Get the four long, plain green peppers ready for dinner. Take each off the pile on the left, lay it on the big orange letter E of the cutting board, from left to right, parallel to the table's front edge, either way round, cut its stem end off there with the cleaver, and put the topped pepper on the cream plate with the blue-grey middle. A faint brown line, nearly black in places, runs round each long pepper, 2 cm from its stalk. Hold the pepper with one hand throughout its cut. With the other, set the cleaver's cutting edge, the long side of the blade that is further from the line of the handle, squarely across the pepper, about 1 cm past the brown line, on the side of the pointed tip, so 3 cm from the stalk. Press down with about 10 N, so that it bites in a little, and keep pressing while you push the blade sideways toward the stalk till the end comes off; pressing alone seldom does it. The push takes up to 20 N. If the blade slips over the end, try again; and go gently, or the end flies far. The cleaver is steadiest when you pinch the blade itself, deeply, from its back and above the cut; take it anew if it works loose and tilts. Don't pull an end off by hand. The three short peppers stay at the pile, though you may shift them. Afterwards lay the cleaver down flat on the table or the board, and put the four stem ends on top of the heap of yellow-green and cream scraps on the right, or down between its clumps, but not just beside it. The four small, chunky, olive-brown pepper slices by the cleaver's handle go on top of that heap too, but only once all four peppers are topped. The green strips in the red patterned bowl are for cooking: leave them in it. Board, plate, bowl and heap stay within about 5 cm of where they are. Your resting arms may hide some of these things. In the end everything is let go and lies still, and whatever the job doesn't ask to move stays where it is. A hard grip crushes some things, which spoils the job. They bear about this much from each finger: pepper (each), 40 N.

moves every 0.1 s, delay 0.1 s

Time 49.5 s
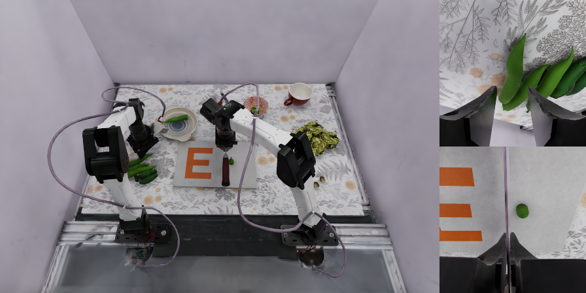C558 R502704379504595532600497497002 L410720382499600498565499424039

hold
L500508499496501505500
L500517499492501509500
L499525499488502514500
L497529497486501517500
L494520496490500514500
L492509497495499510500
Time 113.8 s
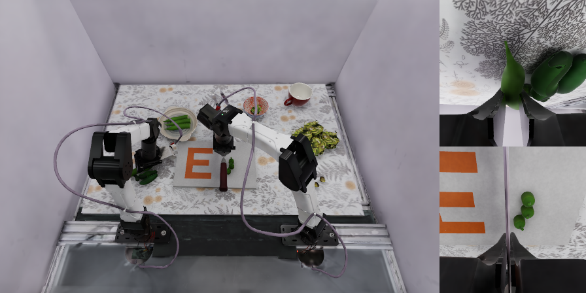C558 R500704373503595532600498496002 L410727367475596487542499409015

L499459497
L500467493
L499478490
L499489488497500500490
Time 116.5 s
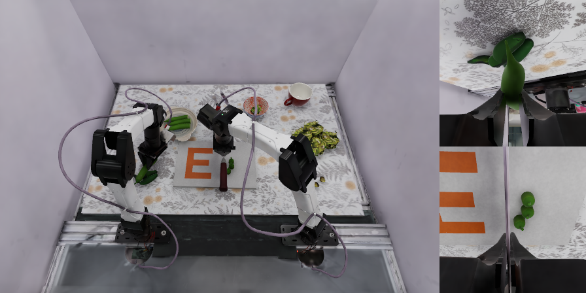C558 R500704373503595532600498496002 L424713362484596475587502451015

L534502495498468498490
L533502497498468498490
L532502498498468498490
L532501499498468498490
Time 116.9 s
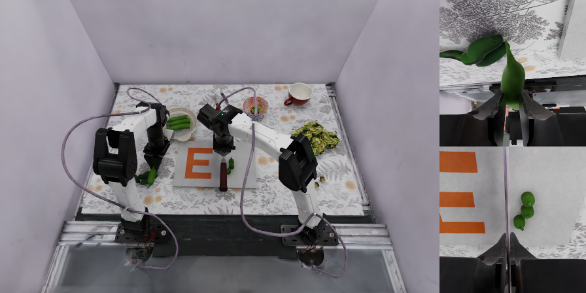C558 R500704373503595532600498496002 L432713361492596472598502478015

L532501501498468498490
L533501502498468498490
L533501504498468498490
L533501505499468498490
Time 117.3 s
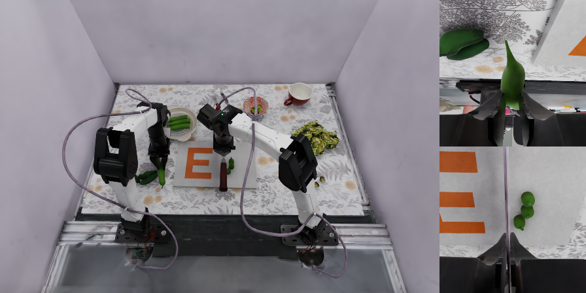C558 R500704373503595532600498496002 L438713360500596471600502507015

L533502508499468498490
L533502509500468497490
L532503511500468497490
L532503512500469497490
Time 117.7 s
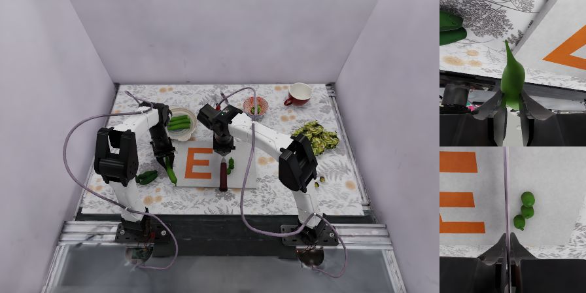C558 R500704373503595532600498496002 L445713361507596472593503535014

L530503512500469497490
L528503511500469497490
L526503511500468497490
L525503510501468497490
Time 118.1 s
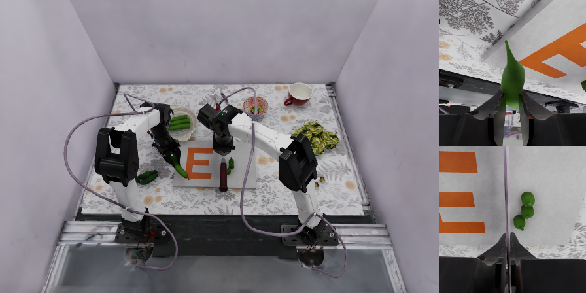C558 R500704373503595532600498496002 L452714364515596475580504560014

L524501512501468497490
L524501513502469497490
L523501515501469497490
L523502516501469497490
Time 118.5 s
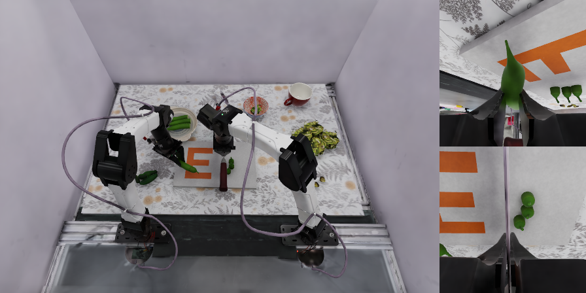C558 R500704373503595532600498496002 L456714366520596481559504581014

L522502516501469496490
L521503516502469496490
L520504515502468496490
L520504515502468496490
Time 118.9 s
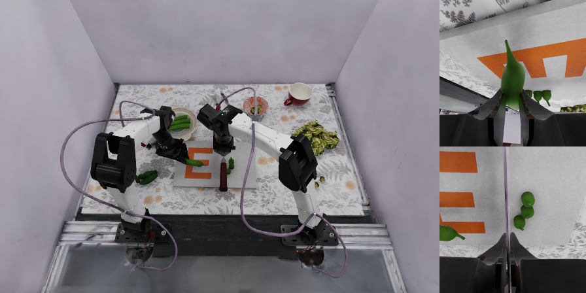C558 R500704373503595532600498496002 L460716370524596488534503594014

L520507514502474496490
L519509514502480496490
L518513513502488496490
L517516510502493496490
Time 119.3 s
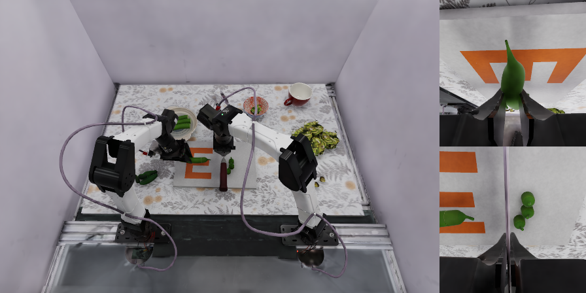C558 R500704373503595532600498496002 L464718372526596494511503599014

L515521507501496497490
L514525503499498497490
L511522501
L509515501
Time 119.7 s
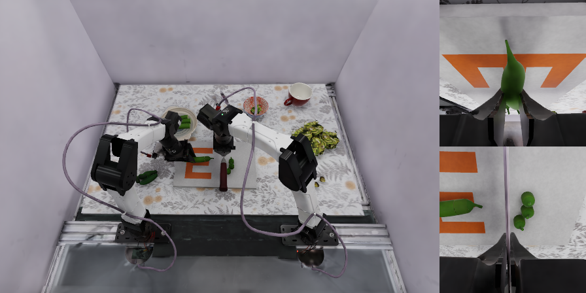C558 R500704373503595532600498496002 L467722373527596497506501600014

L508508501
L507507500
L507507499499500498518
L507507498499501498518
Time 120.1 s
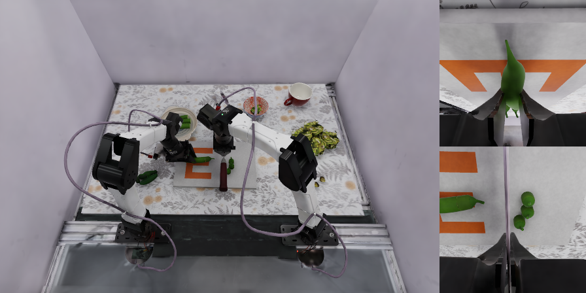C558 R500704373503595532600498496002 L467723374527596498506501600015

L506506498499501498516
L503505498
L501502499
hold
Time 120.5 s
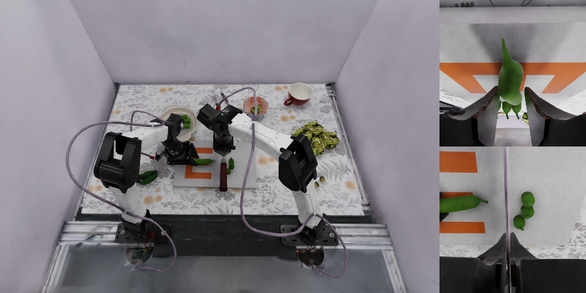C558 R500704373503595532600498496002 L469725374528596497506502600031

hold
L493501500
L487503501
L482504502
L479504503
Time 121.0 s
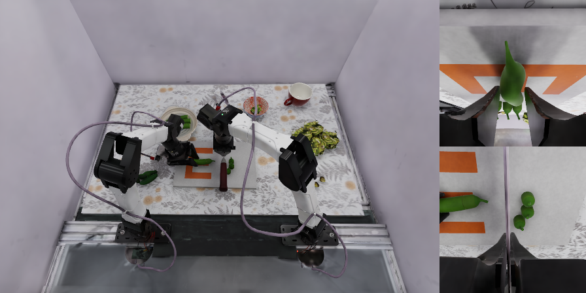C558 R500704373503595532600498496002 L468725373529596496506502600031

R490501501 L482502503
R480502502500499501498 L489501501
R472502503 L494501499
R466501503 L496500499
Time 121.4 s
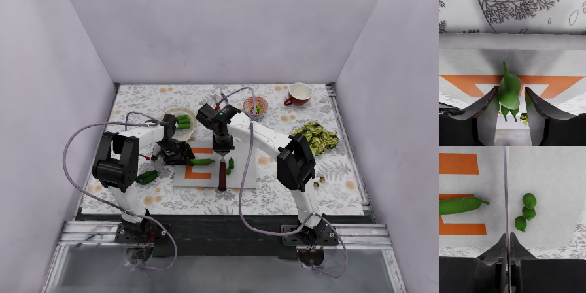C558 R498705374503595532600498496002 L464726374529596497505502600031

R474498498 L496500499
R477497497500499502498 L496500500501501500469
R482496497 L496500500500501500469
R481496499 L497500500500500500481
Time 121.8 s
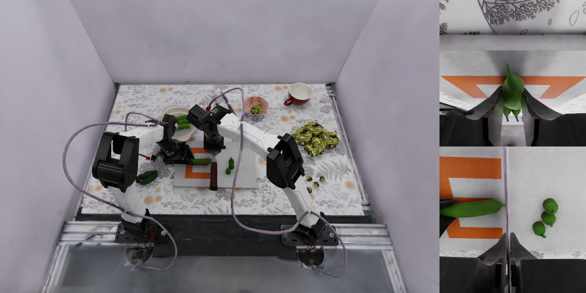C558 R490707376502595532600499497002 L464726374529596496506502600018

R484497499 L498500500500500500484
R486498496 L499500500500500501484
R488497495499499500498 L499500500500500501484
R487496496 L499500500
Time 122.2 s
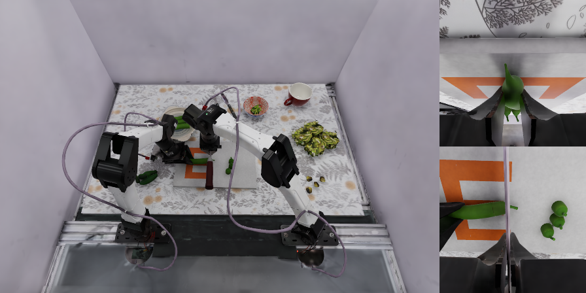C558 R487707377501595532600499497002 L464726374529596496507502600017

R486496497
R487497496500499501498
R486497496
R489497496
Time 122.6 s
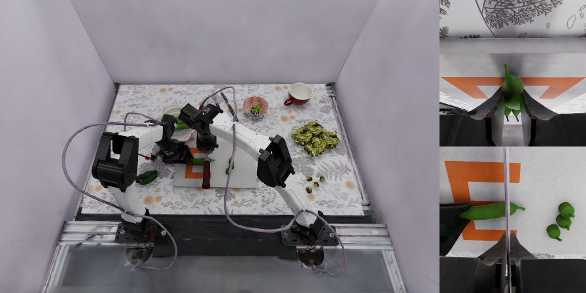C558 R484707377501595532600500497002 L464726374529596496507502600017

R492497496
R495496495
R496496496
R496496496
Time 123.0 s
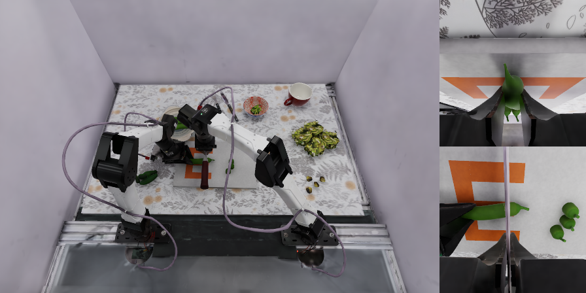C558 R482707377501595532600500498002 L464726374529596497507502600017

R495496496
R495496497
R496497498
R498499499
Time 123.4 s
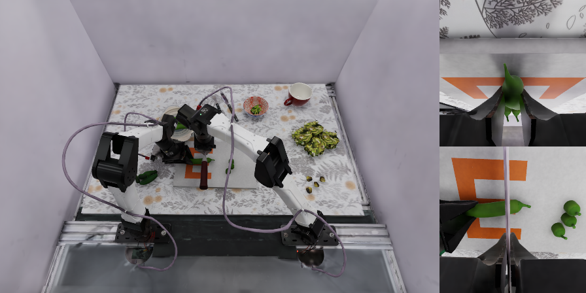C558 R481706376500595532600501498002 L464726374529596497507502600017

hold
hold
hold
hold
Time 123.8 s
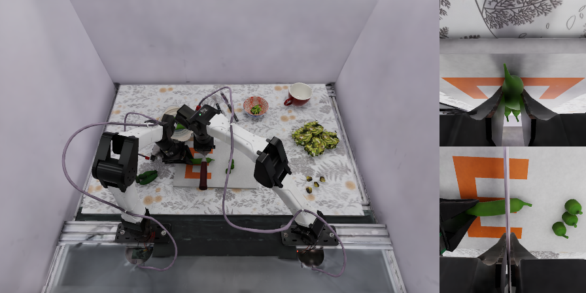C558 R481706376500595532600500498002 L464726374529596497507502600017

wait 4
R498502501500495501498
R495505502500491501498
R492507503500487501498
R490509503500484500498
R492509502499487500498
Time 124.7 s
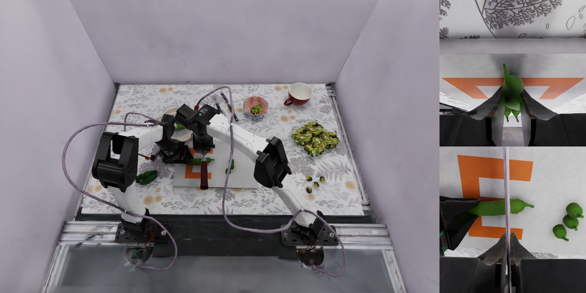C558 R480706376498595533600501504002 L464726374529596497507502600017

R494508502499490500498
R495508502500494501498
R495508502501495502498
R495511503501497502498
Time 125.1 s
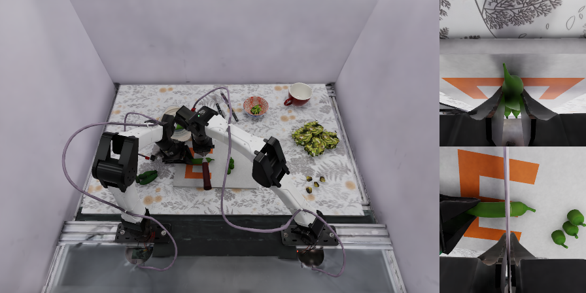C558 R479709377497595531599500511002 L463726374529596497507502600017

R498516501500497501498
R499515500
R499515500500497502498
R499509500501498502498
